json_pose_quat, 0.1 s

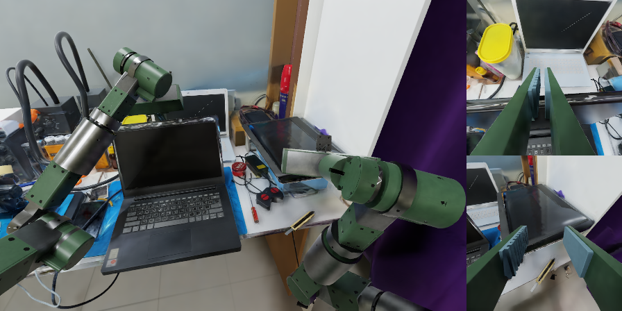R 523 -286 220, 81 -35 -47, -40 -92 0, 46. L 822 75 239, 72 -7 -69, -6 -100 5, 6. Base. Head -12 33. Camera 133 -12 509, 83 -17 -54, -20 -98 -1
{"right": {"position": [0.523, -0.286, 0.220], "rotation": [0.106, 0.840, -0.173, 0.503], "gripper": 0.046}, "left": {"position": [0.822, 0.075, 0.239], "rotation": [0.034, 0.919, -0.016, 0.393], "gripper": 0.006}, "base": [0.000, 0.000, 0.000], "head": [-0.210, 0.574]}

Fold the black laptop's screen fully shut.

{"right": {"position": [0.513, -0.289, 0.214], "rotation": [0.109, 0.845, -0.185, 0.489]}, "left": {"position": [0.822, 0.074, 0.239], "rotation": [0.034, 0.918, -0.017, 0.394], "gripper": 0.005}, "head": [-0.207, 0.574]}
